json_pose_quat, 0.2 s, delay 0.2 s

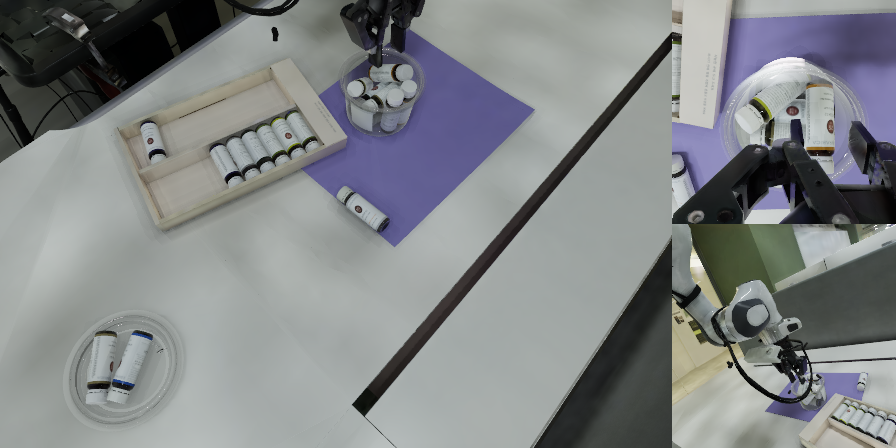R 549 -11 99, 10 -1 -99, 11 99 0, 34. Camera 834 -432 558, -30 34 -89, 74 67 0
{"arm": {"position": [0.549, -0.011, 0.099], "rotation": [0.051, 0.054, 0.997, -0.001], "gripper": 0.034}}

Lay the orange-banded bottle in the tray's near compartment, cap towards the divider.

{"arm": {"position": [0.560, -0.012, 0.078], "rotation": [0.050, 0.053, 0.997, 0.001], "gripper": 0.035}}
